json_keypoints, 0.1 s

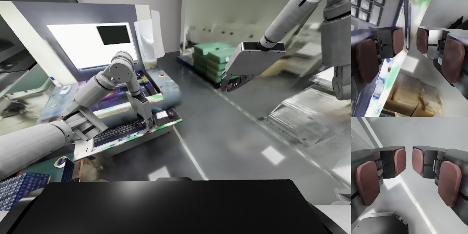R 592 -324 551, 47 -5 -88, -12 -99 -1, 23. L 488 192 298, 1 1 -100, -69 -73 -1, 31. Base. Camera 59 -2 882, 67 -2 -74, -1 -100 1
{"right": {"points": [536.5, -318.3, 656.5, 595.1, -303.0, 550.7, 589.8, -345.2, 550.3]}, "left": {"points": [487.4, 191.8, 418.3, 470.8, 173.9, 298.1, 505.9, 211.0, 298.5]}, "base": [0.0, 0.0, 0.000]}

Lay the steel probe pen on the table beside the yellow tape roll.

{"right": {"points": [536.5, -318.3, 656.4, 595.1, -302.9, 550.7, 589.8, -345.2, 550.2]}, "left": {"points": [480.0, 199.8, 395.3, 466.5, 185.3, 275.1, 495.7, 215.4, 275.5]}}
